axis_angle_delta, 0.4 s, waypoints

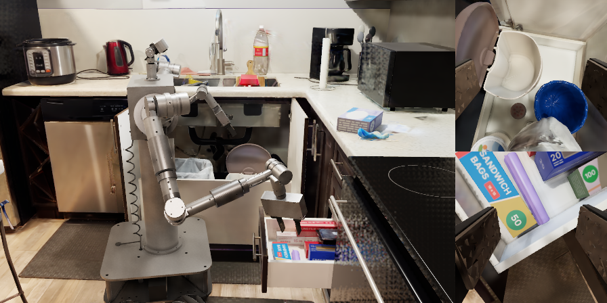R 447 -447 604, 31 15 -94, 77 -62 15, 57. L 366 453 716, 56 3 -83, 2 -100 -2, 78. Camera 25 -1707 1390, 14 93 -34, 99 -14 0

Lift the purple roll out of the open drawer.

right position: 4.6 0.3 -6.2; rotation: -0.39 0.47 0.79 26.3; gripper: 4.4
left position: -0.1 0.0 -0.3; rotation: 0.25 0.90 0.36 0.1
